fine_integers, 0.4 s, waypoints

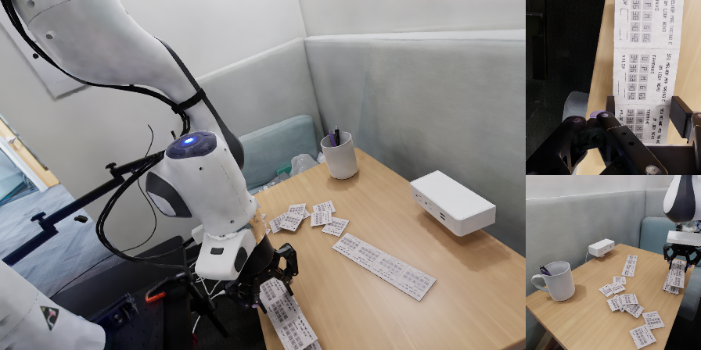R 344 -20 55, -3 -2 -100, 100 8 -3, 54. Camera 379 -370 503, 11 87 -49, 87 -32 -37
34408,-2015,5545,-21213,-22997,517,5409

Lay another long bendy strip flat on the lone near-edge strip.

34596,-2082,2945,-22047,-22445,194,3838
